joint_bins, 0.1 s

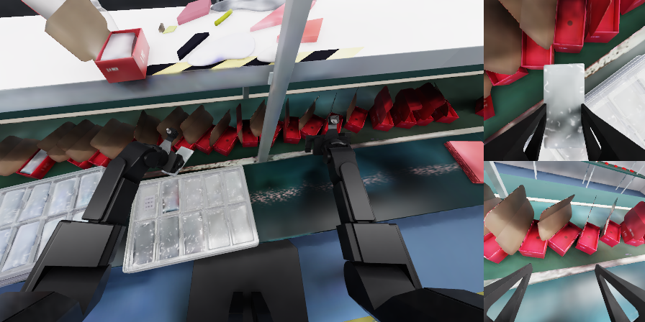R joints -6 9 0 -86 1 -1 34, 612 -287 136, 85 -13 -51, -5 -98 18, 99. L joints 6 -25 -6 89 27 -21 -68, 523 275 102, 38 -19 -90, -44 -90 0, 49. Torso joints 40. Base. Camera 218 25 639, 50 0 -87, 0 -100 0

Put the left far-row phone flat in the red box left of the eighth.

128 128 128 128 128 128 128 253 138 128 123 119 128 122 131 97 128 128 128 128
